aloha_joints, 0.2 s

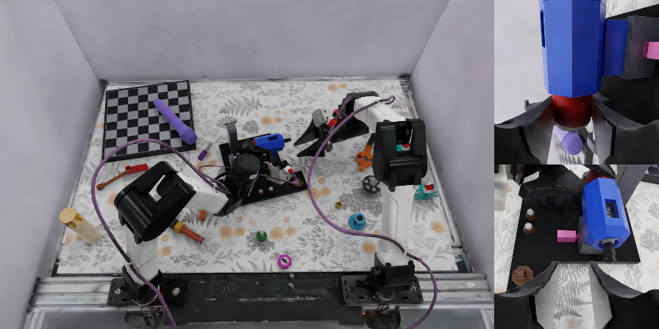R joints 5 131 100 -79 -76 -119, 387 -115 107, -17 96 -23, 97 21 14, 32. L joints -47 109 47 42 -24 67, 394 30 97, 88 -34 -32, -38 -11 -92, 40. Camera -181 24 963, 51 2 -86, 0 -100 -2
[-0.822, 1.909, 0.813, 0.727, -0.426, 1.175, 0.43, 0.083, 2.295, 1.751, -1.381, -1.328, -2.080, 0.35]

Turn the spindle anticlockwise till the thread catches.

[-0.822, 1.907, 0.813, 0.724, -0.426, 1.175, 0.30, 0.083, 2.295, 1.751, -1.381, -1.328, -2.080, 0.35]
